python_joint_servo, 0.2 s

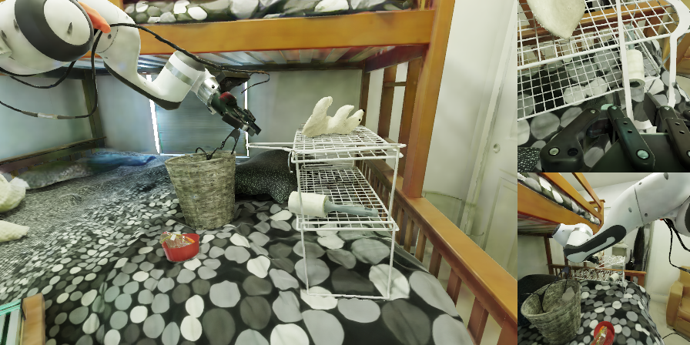R joints 41 40 -14 -68 -45 99 -74, 717 209 382, 34 -72 -60, -91 -42 -1, 34. Camera 219 -481 510, 57 77 -30, 80 -60 -1
arm.servo_j([0.715, 0.693, -0.239, -1.181, -0.781, 1.724, -1.298])
arm.gripper.move(0.034)

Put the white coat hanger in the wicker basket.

arm.servo_j([0.700, 0.690, -0.247, -1.224, -0.791, 1.770, -1.292])
